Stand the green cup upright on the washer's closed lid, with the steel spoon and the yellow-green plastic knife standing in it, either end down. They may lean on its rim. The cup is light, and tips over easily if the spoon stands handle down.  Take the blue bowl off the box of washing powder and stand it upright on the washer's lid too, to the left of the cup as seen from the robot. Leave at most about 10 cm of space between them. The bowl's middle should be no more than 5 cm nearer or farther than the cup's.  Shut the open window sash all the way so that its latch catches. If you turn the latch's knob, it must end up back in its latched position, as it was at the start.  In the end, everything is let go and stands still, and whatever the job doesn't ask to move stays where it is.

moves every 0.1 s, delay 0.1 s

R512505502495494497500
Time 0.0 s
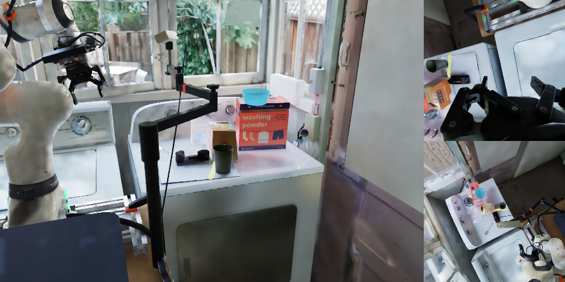C520 R398566529526596493404526494089e383475417

R525509504491489494500
R538514507488485493500
R546516510487485493500
R547515513487486494500
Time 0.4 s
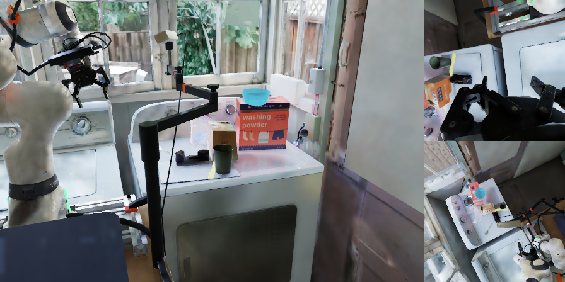C520 R404569529532594489406530482089e383473421

R548514514488486494500
R549514515488485493500
R547514514488486493500
R547515514488486493500
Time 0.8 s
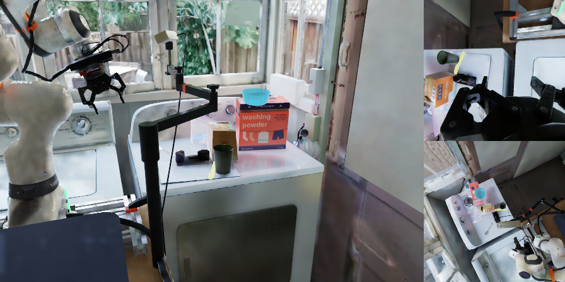C520 R417574531540590483412533466089e383469431

R548516514488485493500
R546515514489486493500
R547515513488486493500
R548516513488486493500
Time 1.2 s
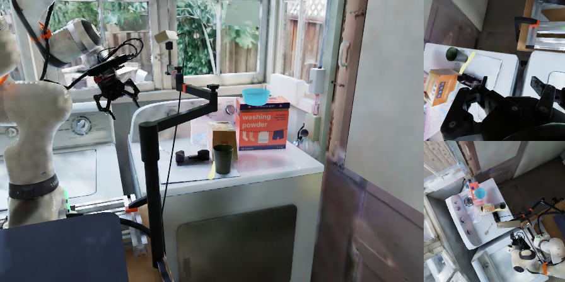C520 R430579533549585480420535451089e383467442

R545515513489487493500
R546516513489486493500
R547517513488485493500
R543516513489486493500
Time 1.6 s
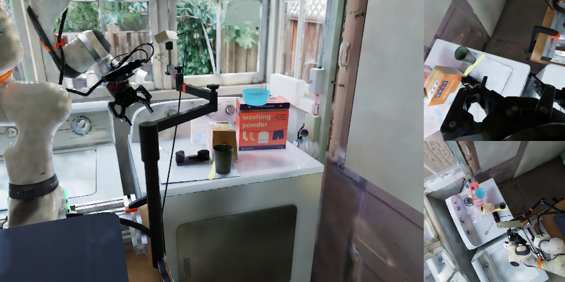C520 R442584535558578478430534437089e384466453

R545517513489486493500
R546517513489486492500
R544515513490487493500
R546516513489486493500
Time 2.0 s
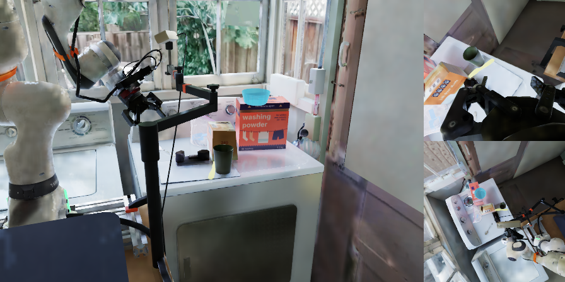C520 R454590537567571478443531424089e386467464

R547516513489486493500
R545514513490486493500
R546515513489486493500
R548514513489486493500
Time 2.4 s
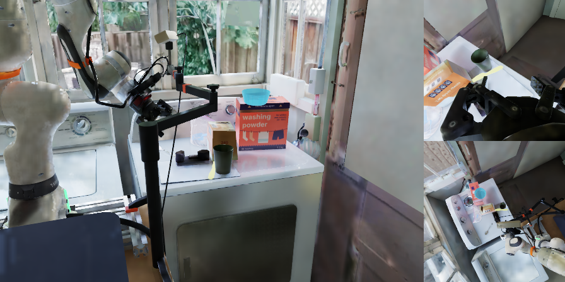C520 R466594539575563481456527414089e389469473

R546513513489487494500
R548513514489486494500
R549513514489485494500
R547512514490486494500
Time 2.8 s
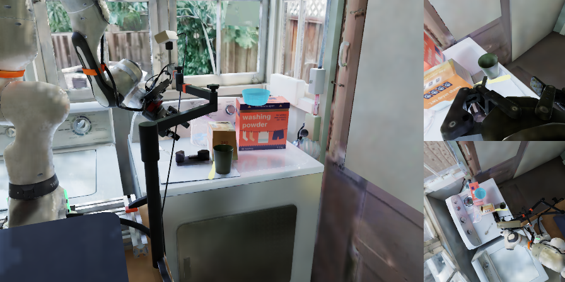C520 R479598541582555485470520407089e393472482

R549512513490486494500
R548511514490486494500
R545510513490487494500
R535508511493491496500
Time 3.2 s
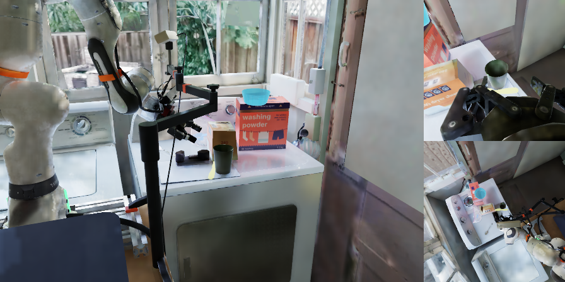C520 R492601543587548491484511402089e397476490

R528510510494492497500
R523510510495493497500
R521510509496493497500
R519509507497494498500
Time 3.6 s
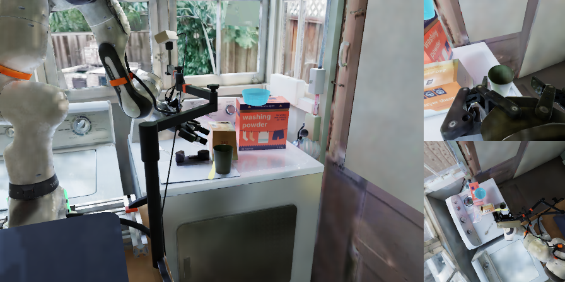C520 R500604545590544495492504400089e400479495

R517508506498495499500
R515507505499496499500
R514506505500497499500
R513506505500497499500
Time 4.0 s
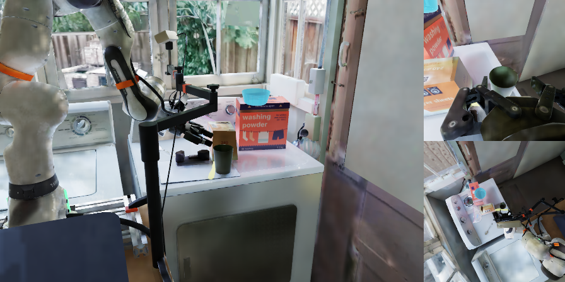C520 R503606546591542497497500400089e402482499

R513506505500497499500
R511504504
R509503503
R506501503
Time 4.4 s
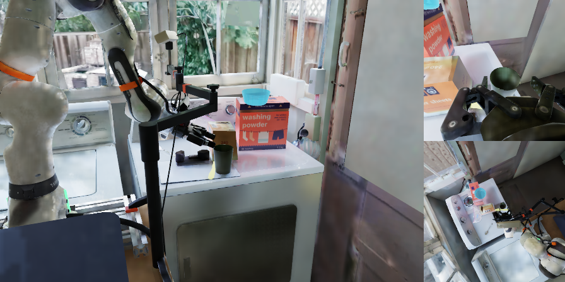C520 R506607546591541499499498400089e403484500

R505500503
R504500503
R504500503
R504500502
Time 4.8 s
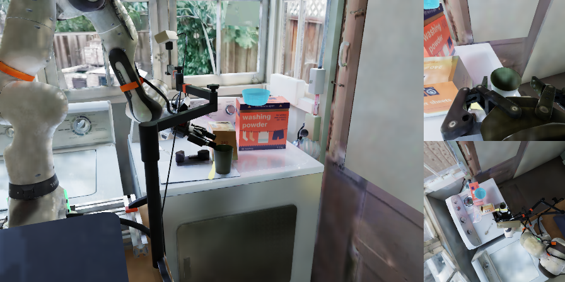C520 R506608546591541499500499400089e403484501

R503500501
hold
hold
hold
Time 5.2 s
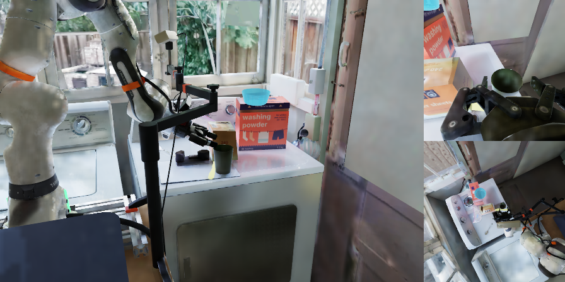C520 R507608547591541500500500400089e404484501

hold
R505509500
R510517500
R511519499
R513521499
R512519500
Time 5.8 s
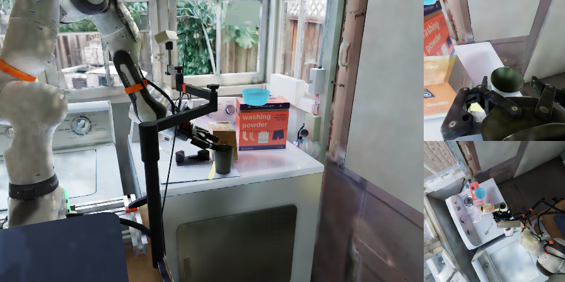C520 R509611546591541500500500400089e405487503

R510516502
R509513502
R507511502
R506510502
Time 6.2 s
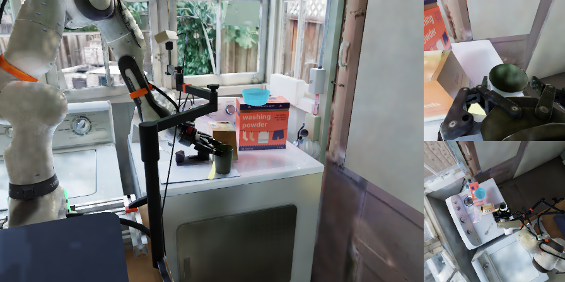C520 R512616546591541500500500400089e407490506

R506509502
R506509502
R505507501
R503505501
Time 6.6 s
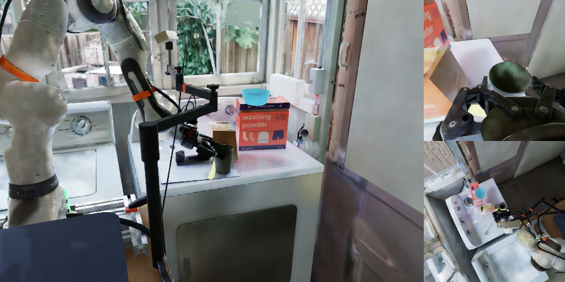C520 R514618546591541500500500400089e409493508

R501502501
hold
hold
hold
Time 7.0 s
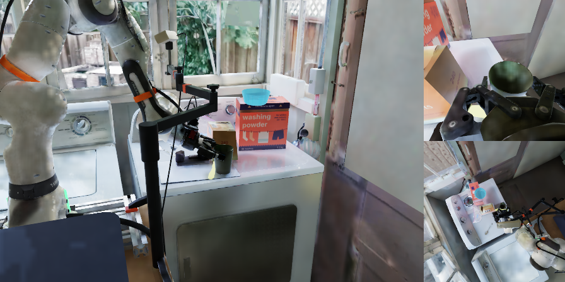C520 R515619546591541500500500400089e409494509

R499500501500500500460
R499500500500500500460
R500499500500500500460
R500499500500500500460
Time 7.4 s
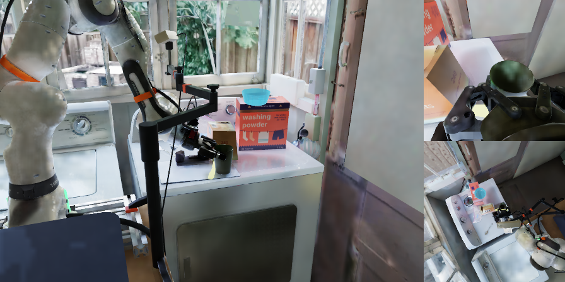C520 R514620546591541500500500400076e409494509

R500499500500500500460
R500499500499500500460
R500499500499500500460
hold
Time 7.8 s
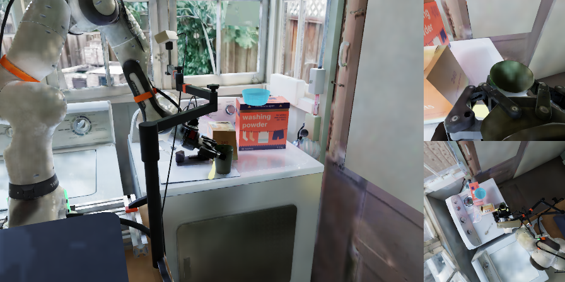C520 R514620546591541500500500400075e410494509

hold
hold
hold
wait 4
R494486498
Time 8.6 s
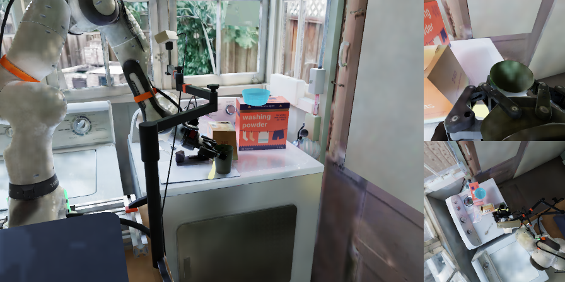C520 R514619547591541500500499400075e409493508

R488472497
R474470494
R459472490
R447478487
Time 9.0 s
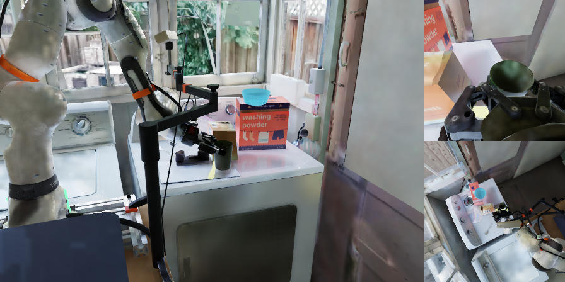C520 R513615547591541501501499400075e408490506

R442483485
R441486484
R442487484
R457488485
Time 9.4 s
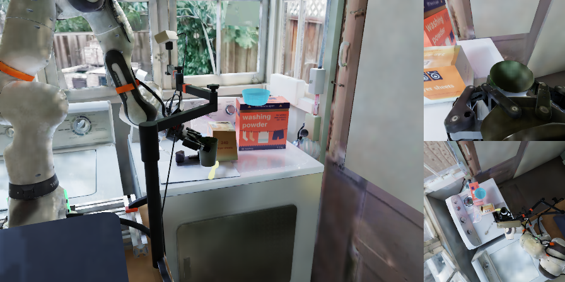C520 R498611546591542501501500400075e402483501

R458488486
R457488486
R452489486
R461490488
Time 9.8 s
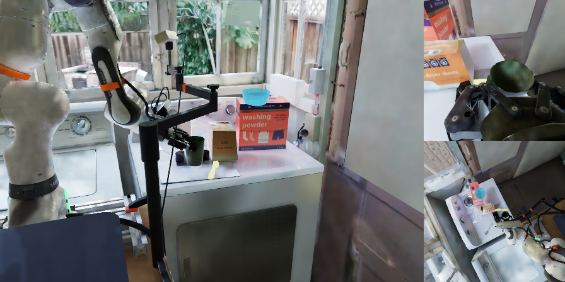C520 R486610544590543501501499400075e397480497

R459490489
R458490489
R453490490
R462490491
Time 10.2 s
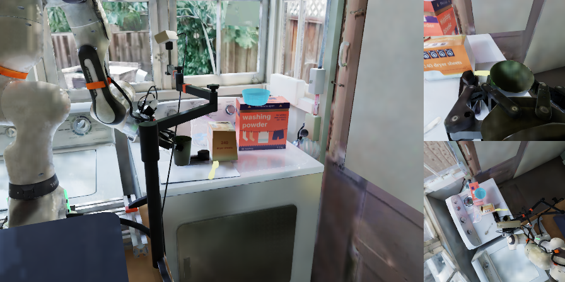C520 R474609544590543501501499400075e393477494

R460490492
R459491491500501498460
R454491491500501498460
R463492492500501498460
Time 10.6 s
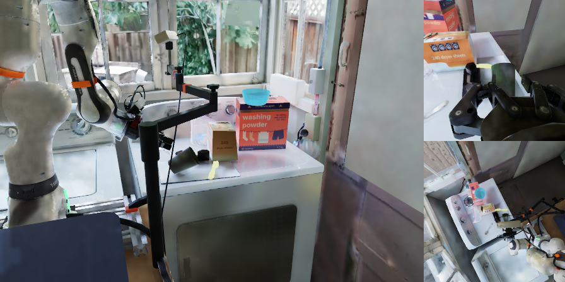C520 R462609543590543501501499400054e389475492

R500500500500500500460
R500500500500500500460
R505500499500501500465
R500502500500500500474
